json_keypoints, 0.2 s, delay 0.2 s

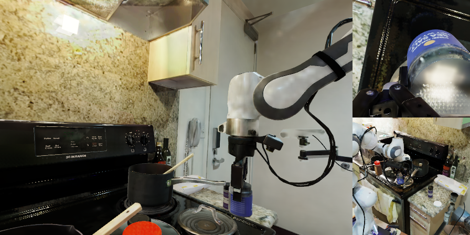R 413 -30 166, 1 -3 -100, 0 100 -3, 65. Camera 343 525 360, 46 -89 3, -89 -46 5
{"arm": {"points": [412.2, -27.0, 285.5, 413.2, -72.7, 166.6, 413.1, 12.6, 164.4]}}

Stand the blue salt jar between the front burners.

{"arm": {"points": [436.2, 49.7, 294.5, 435.8, 27.3, 174.4, 436.1, 72.7, 174.6]}}
